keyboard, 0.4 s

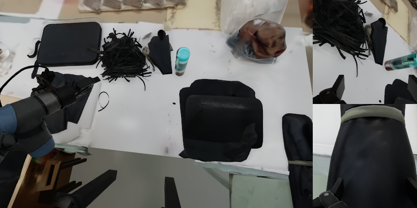R 769 816 -271, 0 84 54, 100 0 0, 87. L -296 554 226, 45 64 62, 74 -66 15, 88. Camera 870, -4 97 23, 100 4 0

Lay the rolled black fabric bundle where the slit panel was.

R> s11
